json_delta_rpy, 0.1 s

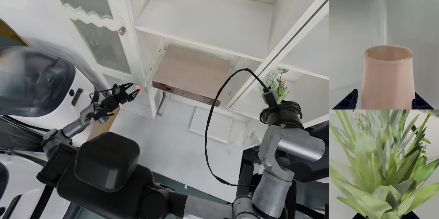R 520 -547 567, 84 -11 -53, 34 -64 69, 31. L 517 148 333, 86 -50 8, -51 -86 0, 55. Camera 82 -196 1159, 38 14 -92, 34 -94 0

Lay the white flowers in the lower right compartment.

{"right": {"grip": 0.00}, "left": {"grip": 0.21}}
